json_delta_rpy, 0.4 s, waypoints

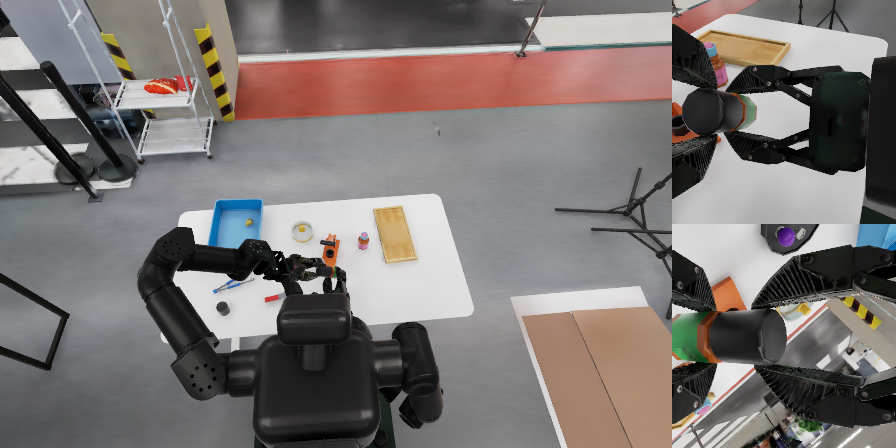R 436 -61 98, 95 5 -29, 25 -66 71, 44. L 420 -17 145, 22 -68 -70, -31 64 -71, 42. Camera -188 -29 1405, 54 -4 -84, -6 -100 1

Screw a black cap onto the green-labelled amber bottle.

{"right": {"position": {"x": -0.9, "y": 2.5, "z": 0.4}, "rotation": {"roll": 0.4, "pitch": -0.1, "yaw": 0.4}, "grip": 0.00}, "left": {"position": {"x": 0.2, "y": -0.1, "z": 0.1}, "rotation": {"roll": 18.0, "pitch": -25.3, "yaw": -35.7}, "grip": 0.00}}
